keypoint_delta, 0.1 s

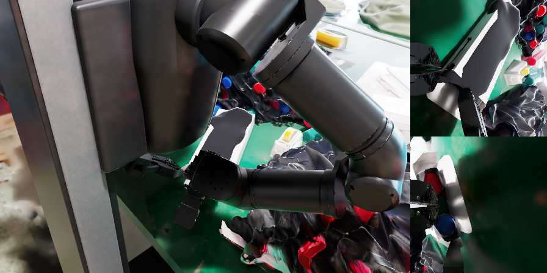R 6 685 825, 2 63 77, -91 -31 28, 0. L -70 692 839, 77 55 33, 40 -1 -92, 1. Camera 716, 0 57 82, 100 0 0

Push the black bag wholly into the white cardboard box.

R494503484503496503503496503 L500500500498500504502500496
